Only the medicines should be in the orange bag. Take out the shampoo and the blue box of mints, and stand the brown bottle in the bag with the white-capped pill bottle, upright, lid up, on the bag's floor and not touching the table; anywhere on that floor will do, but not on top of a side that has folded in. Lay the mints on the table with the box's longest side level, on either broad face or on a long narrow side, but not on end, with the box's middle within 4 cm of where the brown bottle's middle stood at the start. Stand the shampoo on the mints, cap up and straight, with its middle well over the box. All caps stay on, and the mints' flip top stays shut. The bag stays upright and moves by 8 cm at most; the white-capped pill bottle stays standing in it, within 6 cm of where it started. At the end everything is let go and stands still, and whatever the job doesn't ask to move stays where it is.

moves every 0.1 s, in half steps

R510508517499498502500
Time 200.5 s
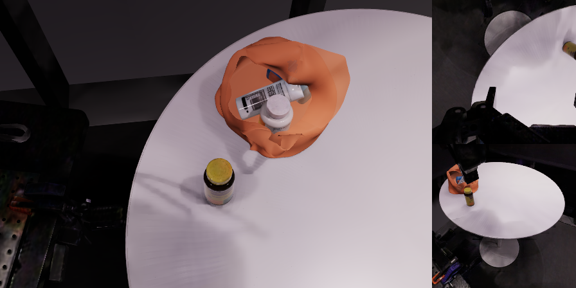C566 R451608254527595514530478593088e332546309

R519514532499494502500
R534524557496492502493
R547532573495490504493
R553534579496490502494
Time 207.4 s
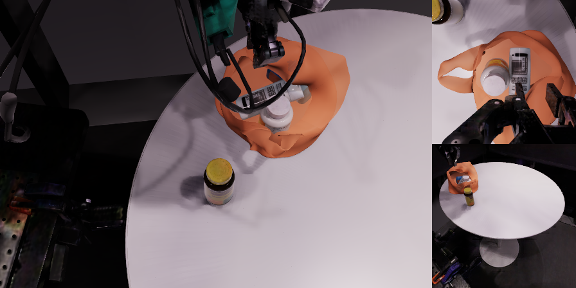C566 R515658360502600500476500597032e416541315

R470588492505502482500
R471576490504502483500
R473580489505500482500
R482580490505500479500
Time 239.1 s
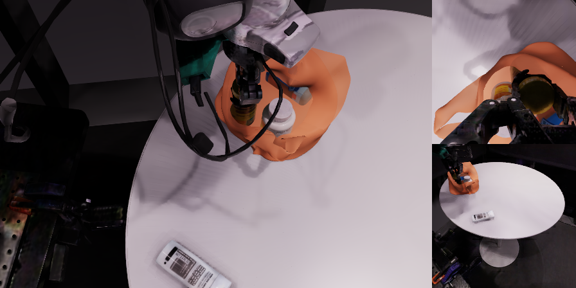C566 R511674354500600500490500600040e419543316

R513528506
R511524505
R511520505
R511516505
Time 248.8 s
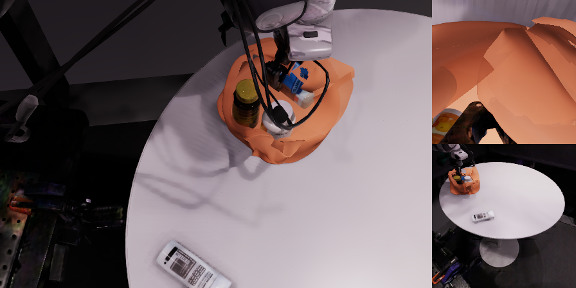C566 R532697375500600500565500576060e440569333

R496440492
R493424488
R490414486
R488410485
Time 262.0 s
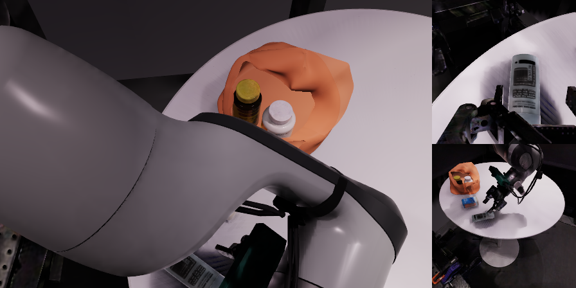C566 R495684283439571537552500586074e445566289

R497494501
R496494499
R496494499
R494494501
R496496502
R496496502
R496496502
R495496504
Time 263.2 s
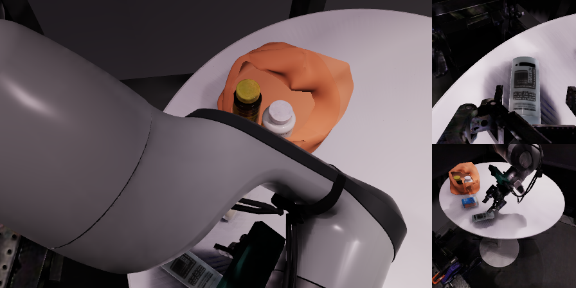C566 R494683283439570537552500585074e445565290

hold
R503502499
R504502501
R498520503500504500500
R492538504500508500500
R486552507500512500500
R484558509501514498500
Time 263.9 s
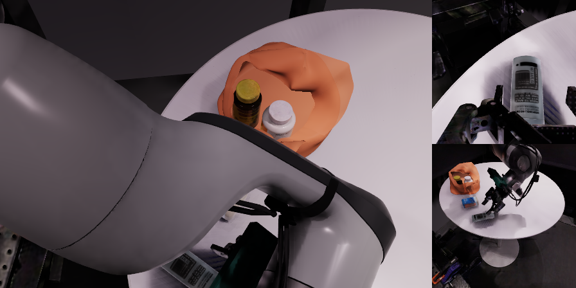C566 R492687284440571538555501584074e445565290

R487554505503512499500
R491548506503510499500
R495542504503506499500
R499538504
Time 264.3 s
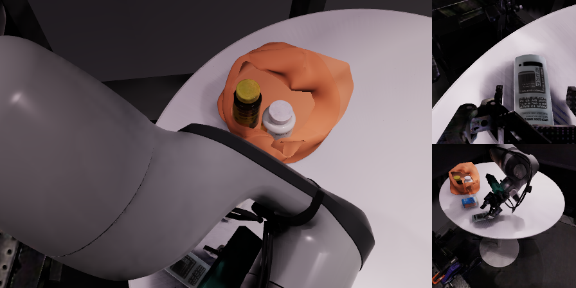C566 R489692284442571540557501582074e445565290

R502532504
R504530505
R504532505
R504534505
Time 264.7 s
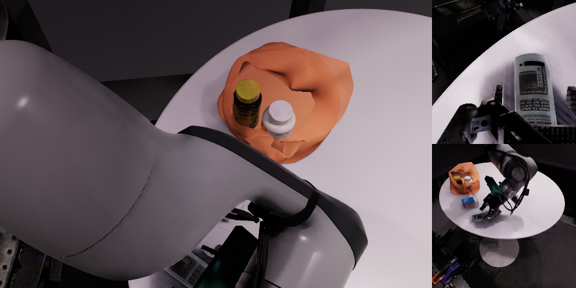C566 R489694285442571540558501582074e445565290

R504534505
R505528503
R506524502
R507518500
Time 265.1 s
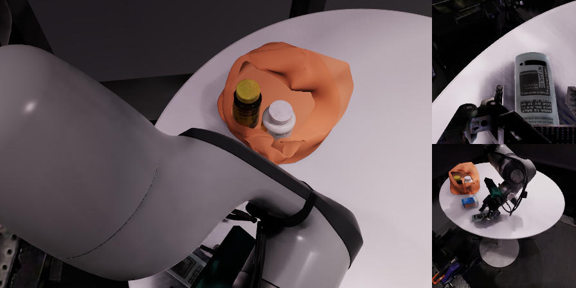C566 R488696286442571540558501582074e446566290

R510516499
R510516499
R510516499
R508516498
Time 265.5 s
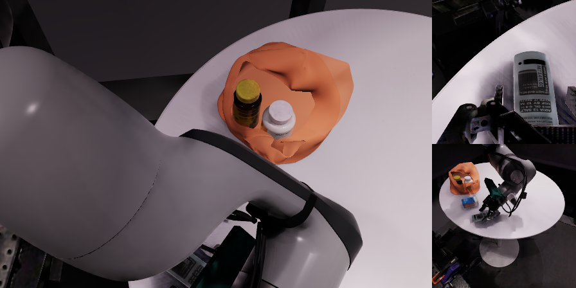C566 R488697286442571541559501581074e446567290

R507512497
R508508496
R508502496
R507498497
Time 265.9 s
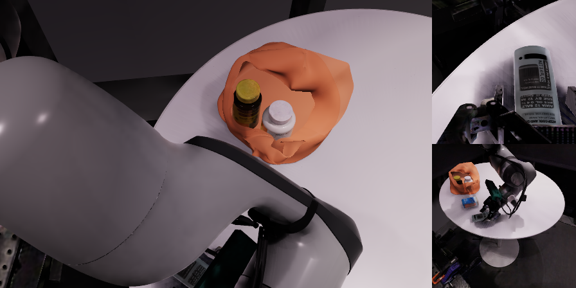C566 R489698285443571541559500581074e447568289

R504496501
R501496503
R498496503
R496496502
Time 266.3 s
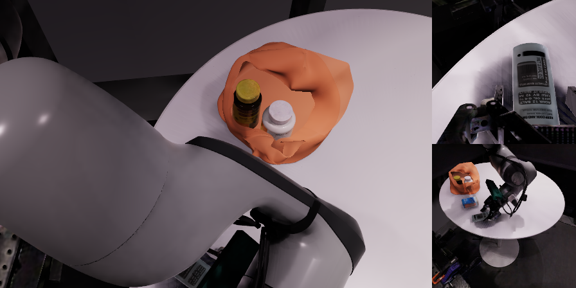C566 R490698285443571541558500581074e447568289

R494496501
R494496501
R497498501
hold
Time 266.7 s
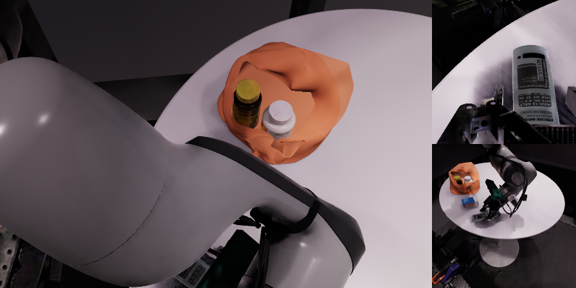C566 R489698286443571541558500581074e447568289

hold
hold
R498500499500500500460
R498500499500500500460
R498500499500500500460
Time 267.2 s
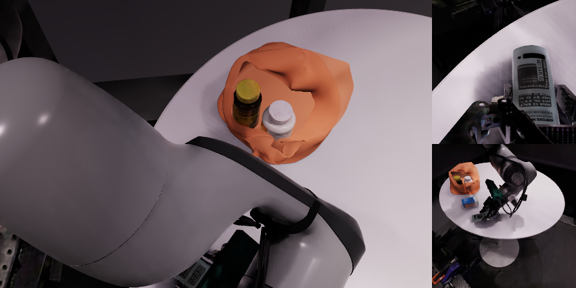C566 R489698286443571541558500581050e447568289

R498500499500500500460
R500500500500500500460
R500500500500500500460
R500500500500500500460
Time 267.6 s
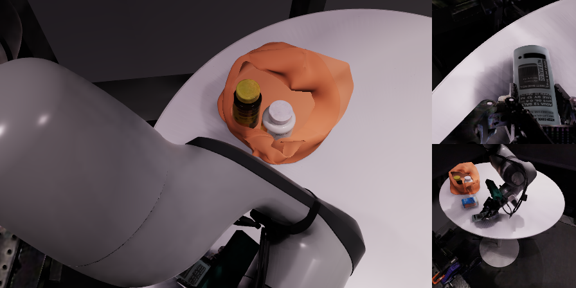C566 R489698286443571542558500581044e447568289

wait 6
R500480500493500496490
R501458503490502491490
R503444509482502480490
R502434516475504473490
R495432528465506467490
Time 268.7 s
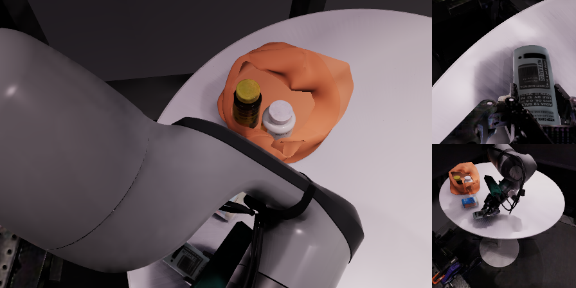C566 R492695286448576539559499581044e444564290

R488436535461506462490
R483440539459506460490
R479446539458506459490
R478448533456506461490
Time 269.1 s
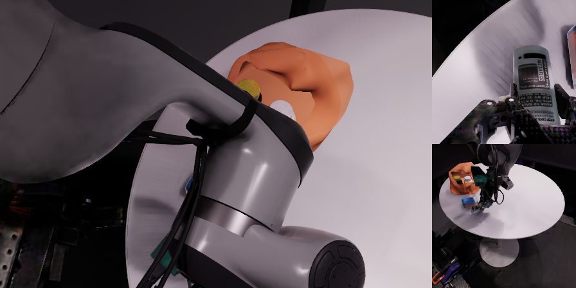C566 R495687293467591525562501578044e430548299

R480450530458506459490
R484452530458506459490
R488452533460506459490
R490454537461504457490
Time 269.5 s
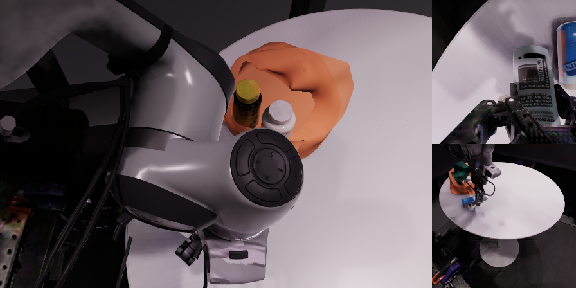C566 R496682298486599506565505576044e417540304

R493454539463504455490
R495458543463504455490
R496460545465504455490
R498462547468504454490
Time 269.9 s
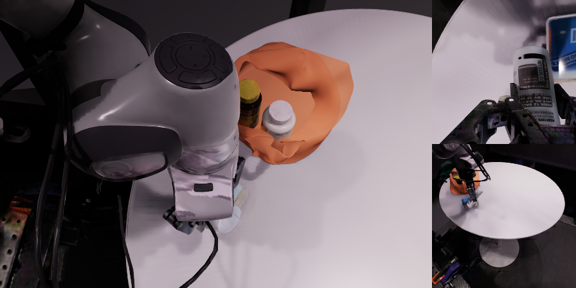C566 R497679303506599484567507574044e408536307

R499466545471504454490
R500468546473504455490
R502470547473504455490
R504470548473502458490
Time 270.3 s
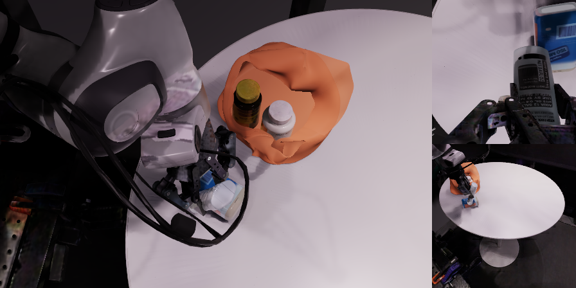C566 R498677308526591467571506571044e405535308

R503472546475502462490
R503474538480500469490
R506474533483500472490
R511474529483500474490
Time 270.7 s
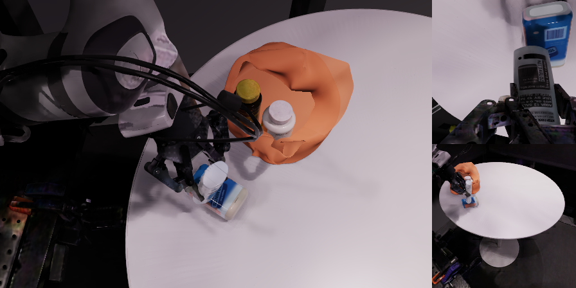C566 R498675312537582456573504569044e404535311

R514476529485500476490
R513480531485498476490
R513484531486498478490
R513490531487498479490
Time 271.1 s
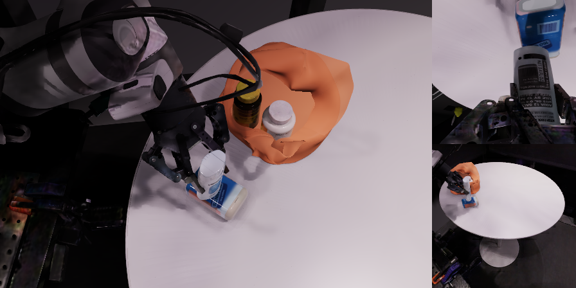C566 R498673314544574449574502567044e404535313

R513494528491496484490
R513498523493496488490
R512498518497496491490
R512496515498496492490
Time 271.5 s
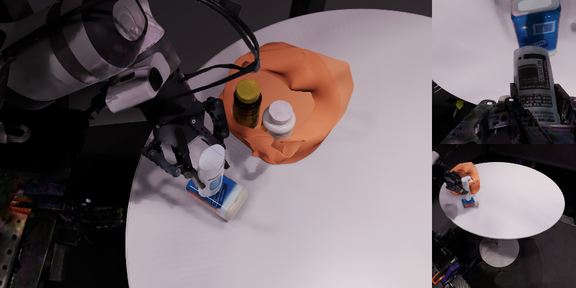C566 R499673316546571447574502567044e404536315

R512496515500494493490
R510496514499494494490
R507498514499496494490
R503500509
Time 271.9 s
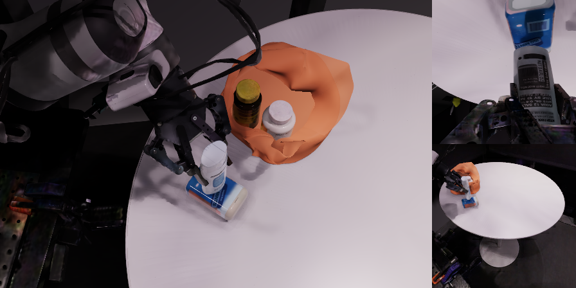C566 R500672317549570448573500568044e404536315

R501500506
hold
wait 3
R501508498
R499516497502500501490
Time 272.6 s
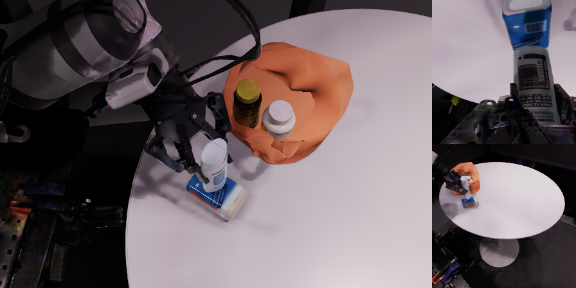C566 R500673317549569448573500569044e405536315

R499514497
R501518498
R501520498
R503520499
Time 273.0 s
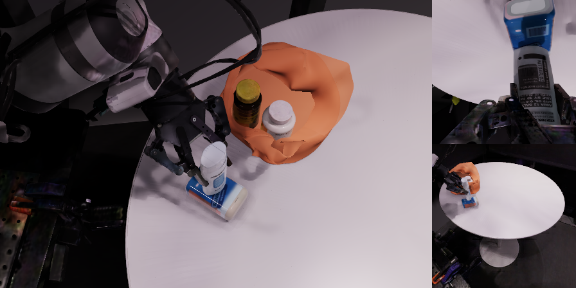C566 R500675317549569447573500568044e406537316

R501522498505500503490
R502522501505500503490
R502520501505500503490
R502516501505500503490
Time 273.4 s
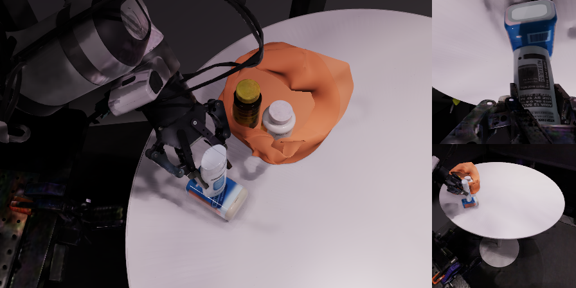C566 R500677317549569447573501568044e408538317

R502512501505500503490
R502508501505498503490
R500506500506498502490
R500506500506498502490
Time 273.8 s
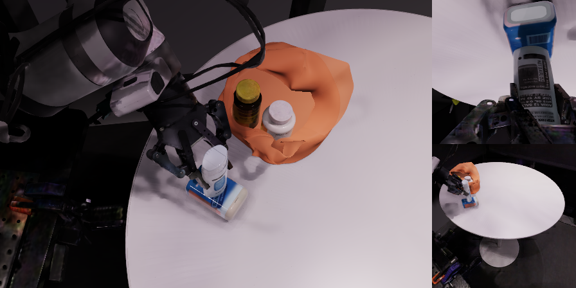C566 R500677317549569447573501569044e409538318

R498506499506500502490
R498504496
R498504496
R497502498
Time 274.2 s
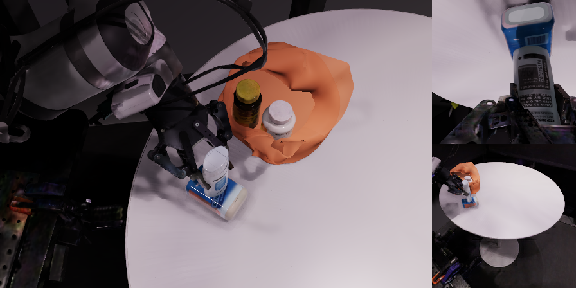C566 R500678317549570448573500568044e409538317

R497502498
R496502499
R496502499
R496502499
R496502499501500503530
R496502499501500503530
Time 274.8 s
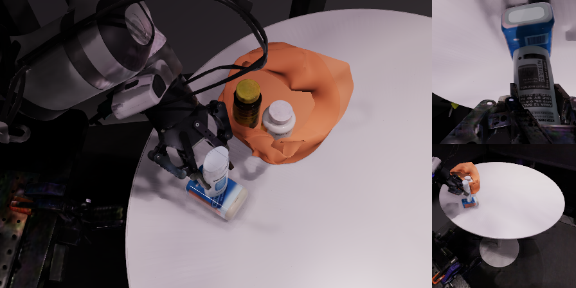C566 R500678317549571449573499568048e409538317

R496502499501500503530
R497500498499500502522
R497498498499500502510
hold
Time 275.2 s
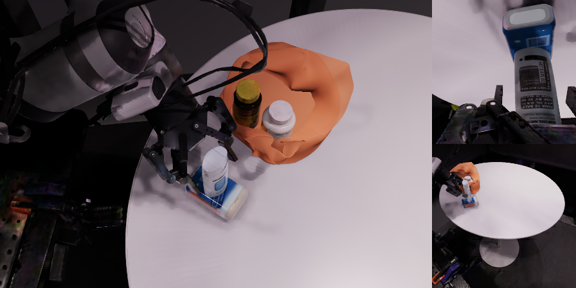C566 R500678317548571449573499568074e409538317

hold
hold
hold
hold
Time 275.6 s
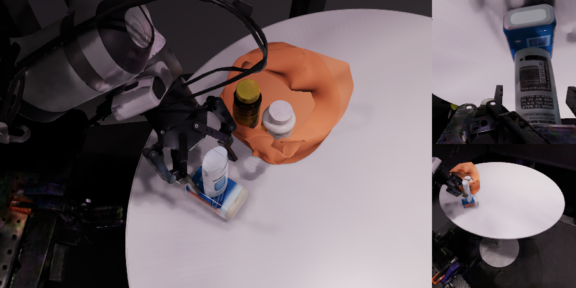C566 R500678317548571449573500569074e409538317

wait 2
R492484509
R483470518
R470444533
R457422546
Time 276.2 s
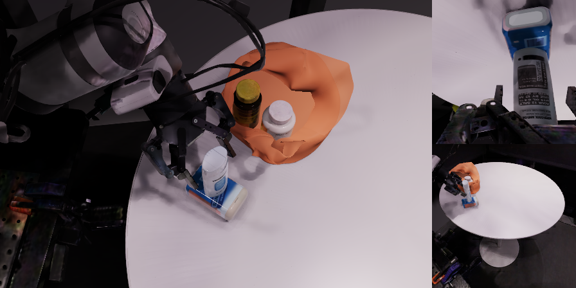C566 R499676319546573449573501568074e406537316

R445406552
R439400551
R444412540
R454428529
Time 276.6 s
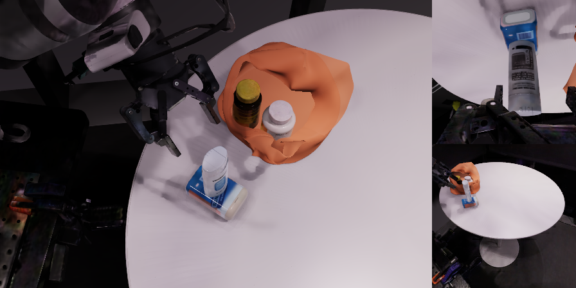C566 R492664327547572449573500568074e395533313

R468454515
R479474505
R487486501
R490492501
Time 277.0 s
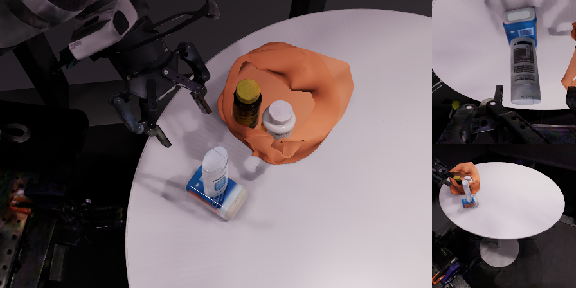C566 R490661328548572450573500569074e391532310

R492492502
R493490503
R495490504
R496492502
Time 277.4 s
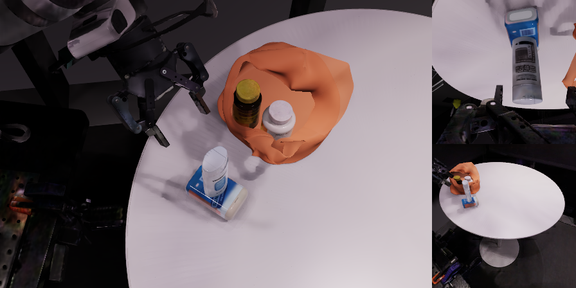C566 R489660328548572449573500568074e390532310

R499492502
R498496499
hold
hold
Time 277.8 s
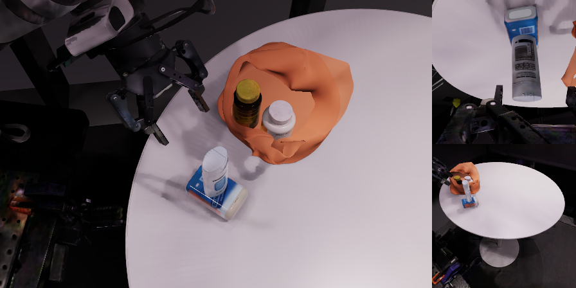C566 R489659328548571449573500568074e389532310

hold
hold
hold
hold
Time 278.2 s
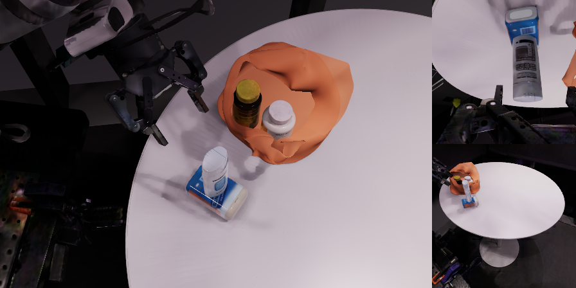C566 R489659328548571449573500568074e389532310

hold
hold
hold
hold
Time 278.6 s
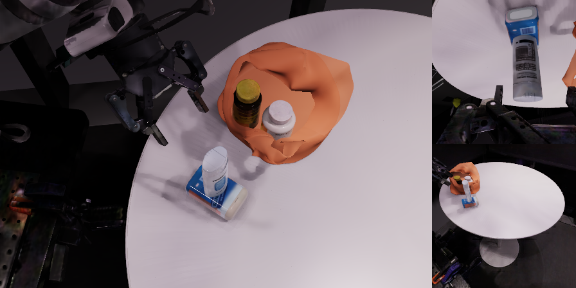C566 R489659328548571449573500568074e389532310

hold
hold
hold
hold
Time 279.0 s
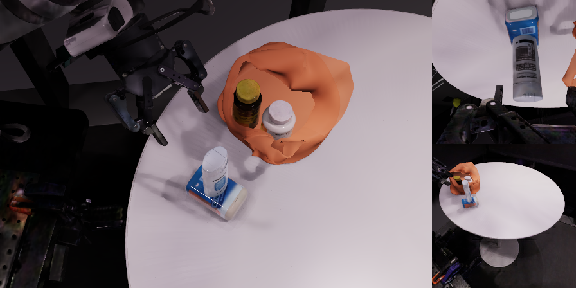C566 R489659328548571449573500568074e389532310

done
